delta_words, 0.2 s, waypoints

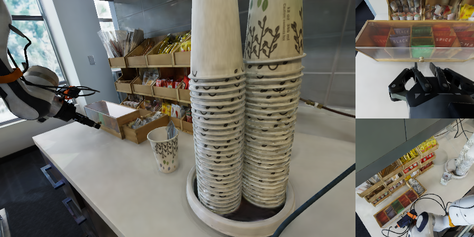R -416 290 727, 45 73 51, 75 1 -67, 47. Camera 331, -4 38 92, 99 11 0

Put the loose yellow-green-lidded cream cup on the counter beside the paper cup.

R right 1 up 2 near 1 tipaway 0
